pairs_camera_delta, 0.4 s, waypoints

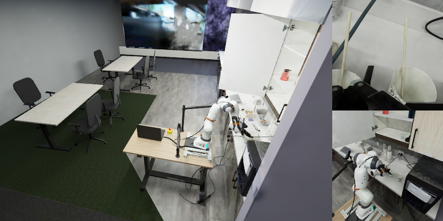R 1109 334 2174, 88 48 4, -11 28 -95, 88. Camera 1646, 0 -84 -54

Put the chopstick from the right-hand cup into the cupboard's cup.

position x=+60 y=+17 z=-7 rotation rx=+0.3 ry=+0.1 rz=-0.1 grip=-48
